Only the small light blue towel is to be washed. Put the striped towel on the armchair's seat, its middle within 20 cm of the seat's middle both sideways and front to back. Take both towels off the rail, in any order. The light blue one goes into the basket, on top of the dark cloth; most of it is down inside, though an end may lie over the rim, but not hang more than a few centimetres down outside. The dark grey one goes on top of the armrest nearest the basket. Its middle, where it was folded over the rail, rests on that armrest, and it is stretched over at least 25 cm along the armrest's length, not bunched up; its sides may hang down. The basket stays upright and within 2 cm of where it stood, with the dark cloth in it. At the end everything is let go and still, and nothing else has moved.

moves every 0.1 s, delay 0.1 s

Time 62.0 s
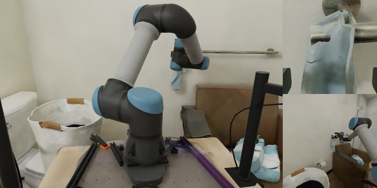C518 R575553627521542588597500477084

R500506509500500500460
R499504505
R498503503500500500460
R498503502499500500460
R498502501499500500460
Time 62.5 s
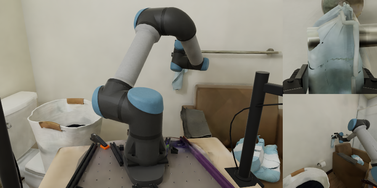C518 R575555630521542588597500477045

R499502500499500500460
R499501500500500500463
R500500500500500500475
R500500500500500500484
R500499500500500500485
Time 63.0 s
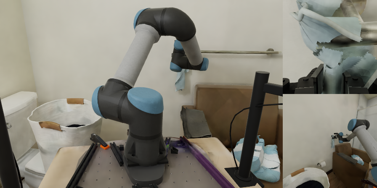C518 R575555630521543588597500477015

R500499500500500500485
R500499500500500500485
hold
hold
hold
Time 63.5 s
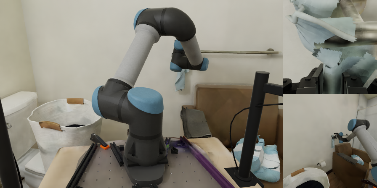C518 R575555630521543588597500477014

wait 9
R490499499
R480500498
R467500496
R457501495
R451501494
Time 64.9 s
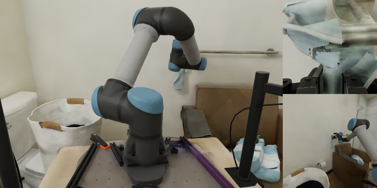C518 R571555630521543588597500477014

R447501493
R444501488499499500490
R442500484498499500490
R435498473495497501490
R429496463492496501490
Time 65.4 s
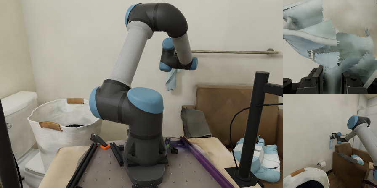C518 R555555627520543588597500478014

R418494451489494501490
R408492441486493501490
R401491434485492501490
R397491430484491501490
R394491427483491501490
